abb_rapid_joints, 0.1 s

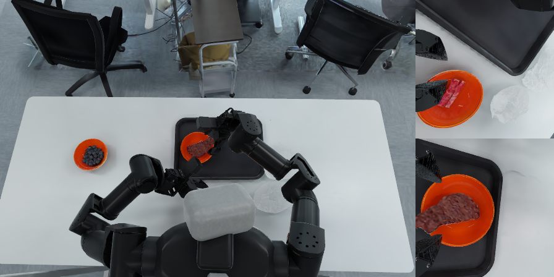R joints -53 -16 58 -87 15 45 79, 470 44 105, -7 44 -90, 99 17 0, 82. L joints -15 42 -26 -134 76 82 8, 262 30 99, 5 -62 -78, -82 -47 32, 32. Camera 9 6 1350, 36 2 -93, 3 -100 -1
T_ROB_R: MoveAbsJ [-53.2,-16.2,58.4,-87.4,14.6,45.2,79.1], vmax, fine, tool0;
T_ROB_R: g_MoveTo 81.7;
T_ROB_L: MoveAbsJ [-14.9,42.4,-26.2,-134.4,75.8,82.3,7.6], vmax, fine, tool0;
T_ROB_L: g_MoveTo 31.5;

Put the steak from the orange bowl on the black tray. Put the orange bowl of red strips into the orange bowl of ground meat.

T_ROB_R: MoveAbsJ [-53.6,-15.5,58.9,-85.9,14.6,44.1,79.2], vmax, fine, tool0;
T_ROB_R: g_MoveTo 81.3;
T_ROB_L: MoveAbsJ [-16.6,44.7,-28.8,-133.9,78.0,79.6,9.0], vmax, fine, tool0;
T_ROB_L: g_MoveTo 31.8;
